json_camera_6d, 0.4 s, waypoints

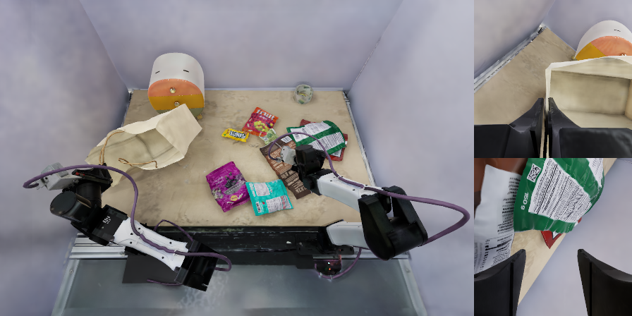R 325 2 892, 31 -36 88, 22 -88 -43, 60. L -429 26 690, -36 -78 51, 79 -55 -28, 4. Camera 857, 0 -48 -88
{"right": {"position": [0.325, 0.002, 0.892], "rotation": [-0.925, -0.326, 0.196, 0.217, -0.875, -0.432], "gripper": 0.060}, "left": {"position": [-0.429, 0.026, 0.690], "rotation": [-0.496, -0.301, -0.815, 0.788, -0.550, -0.277], "gripper": 0.004}}

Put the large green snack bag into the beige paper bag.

{"right": {"position": [0.329, -0.010, 0.925], "rotation": [-0.915, -0.346, 0.207, 0.223, -0.862, -0.455], "gripper": 0.060}, "left": {"position": [-0.429, 0.026, 0.690], "rotation": [-0.496, -0.301, -0.815, 0.788, -0.550, -0.277], "gripper": 0.000}}
